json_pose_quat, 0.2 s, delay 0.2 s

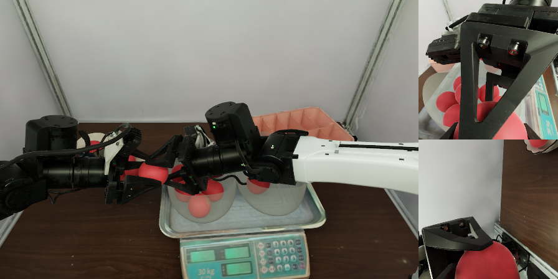R 221 112 260, 16 91 -38, 4 -39 -92, 64. L 214 125 260, 30 -90 -31, -95 -27 -12, 57. Camera -162 14 657, 77 -1 -64, -1 -100 0
{"right": {"position": [0.221, 0.112, 0.260], "rotation": [0.553, -0.829, 0.028, -0.079], "gripper": 0.064}, "left": {"position": [0.214, 0.125, 0.260], "rotation": [0.312, 0.626, -0.515, 0.496], "gripper": 0.057}}

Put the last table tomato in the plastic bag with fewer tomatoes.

{"right": {"position": [0.218, 0.123, 0.255], "rotation": [0.561, -0.823, 0.016, -0.086], "gripper": 0.056}, "left": {"position": [0.214, 0.125, 0.259], "rotation": [0.312, 0.627, -0.515, 0.494], "gripper": 0.055}}
